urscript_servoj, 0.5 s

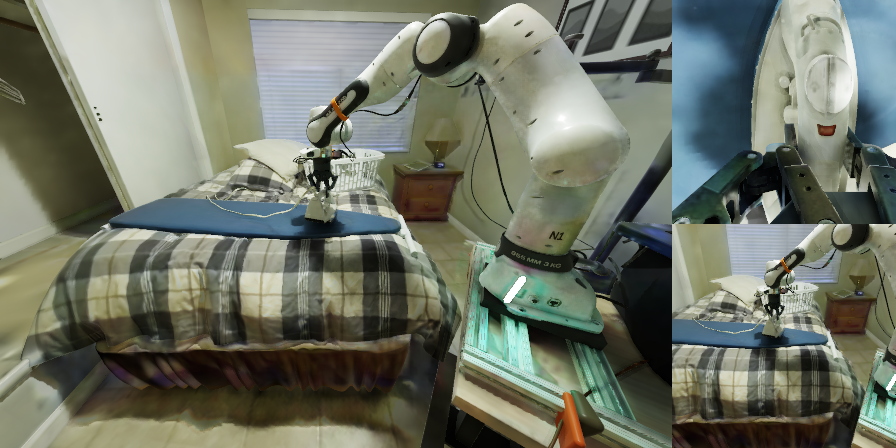R joints -16 42 6 -86 -7 128 -111, 697 -146 249, -1 -2 -100, -96 -26 1, 35. Camera 145 586 571, 49 -74 -46, -83 -55 0
servoj([-0.2865, 0.7293, 0.1074, -1.5058, -0.1236, 2.2398, -1.9411])
rq_move(152)

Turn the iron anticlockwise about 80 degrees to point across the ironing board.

servoj([-0.3162, 0.7741, 0.1375, -1.5083, -0.1330, 2.2868, -2.0736])
rq_move(254)
